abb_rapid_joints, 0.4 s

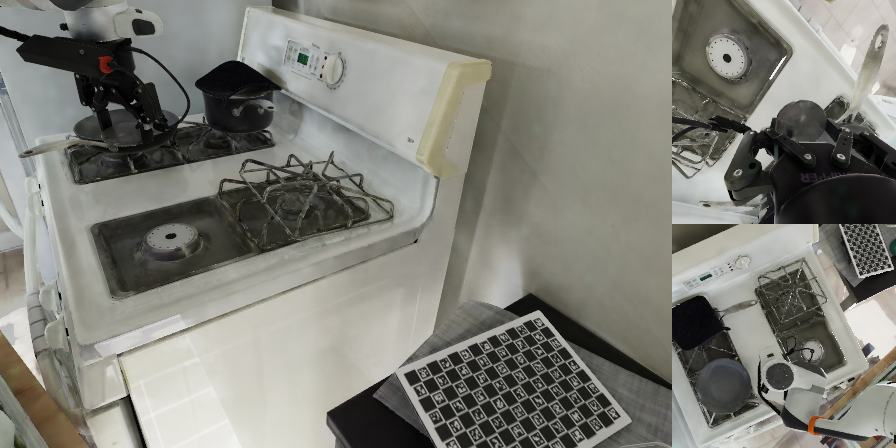R joints 23 -6 12 -141 4 141 12, 399 287 118, 5 8 -100, -34 94 6, 86. Camera 70 -466 410, 66 53 -53, 65 -76 4
MoveAbsJ [23.1,-6.1,12.0,-141.2,4.3,140.7,11.6], vmax, fine, tool0;
g_MoveTo 86.1;

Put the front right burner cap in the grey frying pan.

MoveAbsJ [24.7,2.8,14.1,-130.8,-1.3,142.2,18.1], vmax, fine, tool0;
g_MoveTo 46.4;
